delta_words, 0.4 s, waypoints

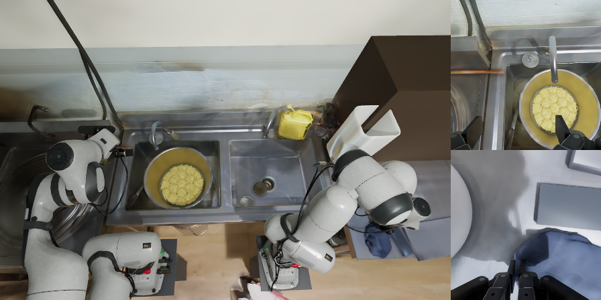R 747 1212 243, 7 100 4, 39 1 -92, 9. L -411 847 440, -2 87 50, 100 1 2, 89. Camera 1236, 1 88 47, 100 -1 0

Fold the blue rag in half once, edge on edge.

R left 8 up 44 near 1 tipaway 9 cw 2 tipright 6 close 9
